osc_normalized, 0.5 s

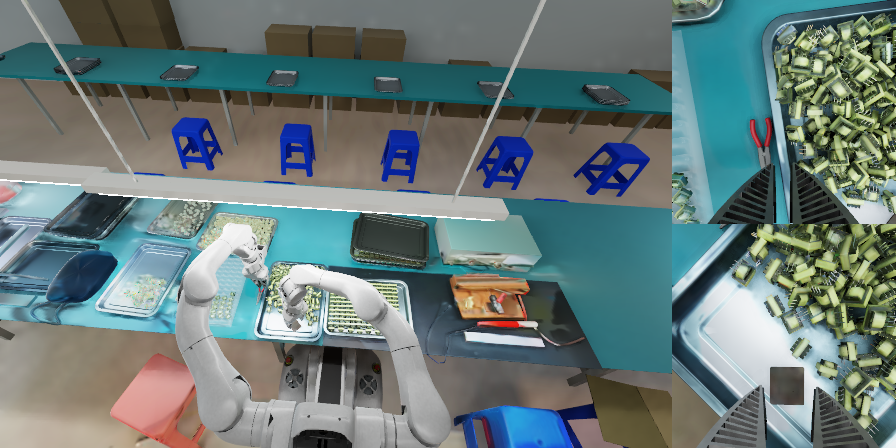R 425 173 42, 6 6 -100, 68 -73 -1, 49. L 563 346 94, 6 -1 -100, -14 -99 0, 15. Camera -93 -12 1260, 68 3 -74, 7 -100 3

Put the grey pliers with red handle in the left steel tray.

[-0.003, 0.011, -0.004, 0.000, 0.000, 0.000, 0.17, 0.214, 0.203, -0.299, -0.001, -0.028, 0.332, 0.76]
